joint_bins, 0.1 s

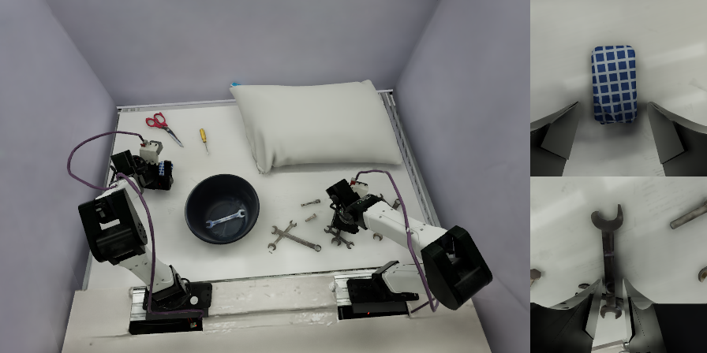R joints 28 77 36 -35 15 47, 204 -216 16, 33 -13 -93, -35 -94 1, 27. L joints 21 102 54 -2 23 25, 402 410 25, 69 -15 -71, -20 -98 1, 85. Camera -111 41 969, 47 -1 -88, -3 -100 -1

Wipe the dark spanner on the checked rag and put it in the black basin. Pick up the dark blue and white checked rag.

128 128 128 128 128 128 81 128 128 128 128 128 128 255
